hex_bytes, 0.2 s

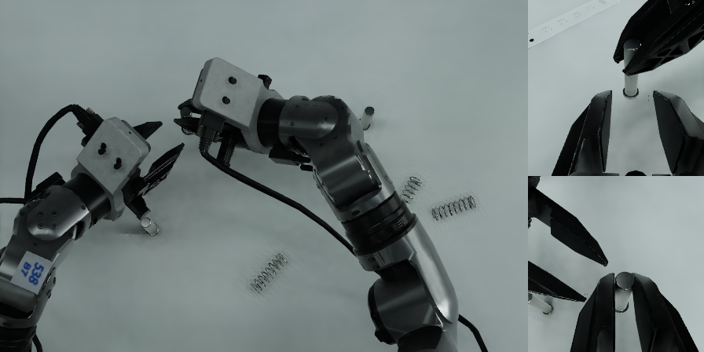R -82 832 236, -85 48 21, 27 5 96, 12. L -105 841 212, 61 46 65, 72 3 -69, 30. Camera 969, 0 98 20, 100 0 0

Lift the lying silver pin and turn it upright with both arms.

81A7DC8098397ED7A2FFF8007F97F37C77D17FCA09
